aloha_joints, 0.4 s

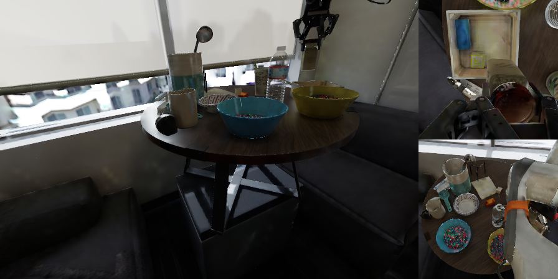R joints -13 8 -7 -90 -1 97 25, 566 -212 186, -4 -2 -100, 69 72 -4, 44. Camera 203 501 202, 73 -49 -47, -58 -82 -6
[-0.220, 0.146, -0.129, -1.569, -0.025, 1.700, 0.436, 0.52]

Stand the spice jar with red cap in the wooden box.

[-0.223, 0.100, -0.129, -1.695, -0.012, 1.815, 0.408, 0.05]
